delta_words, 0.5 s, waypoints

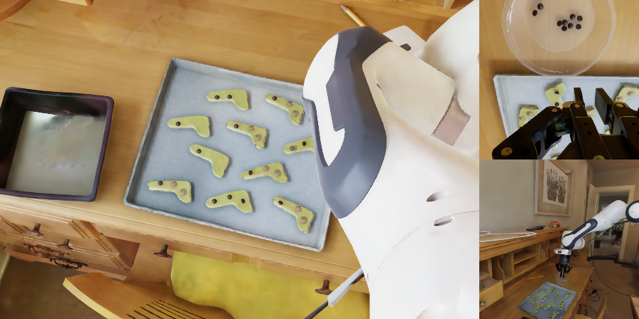R 168 746 300, -19 98 5, -21 1 -98, 16. Camera 843, 0 93 36, 100 0 0

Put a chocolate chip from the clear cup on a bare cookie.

R right 39 down 17 away 14 ccw 1 tipleft 1 open 1
